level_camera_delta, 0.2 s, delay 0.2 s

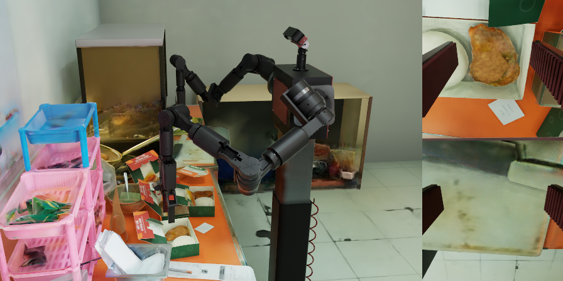R -160 731 2207, 1 100 0, -11 0 99, 86. L -150 763 1314, -1 100 0, -32 0 95, 67. Camera 859, 0 34 94, 100 0 0

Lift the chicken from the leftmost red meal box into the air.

R500500500 L502530494499499499501
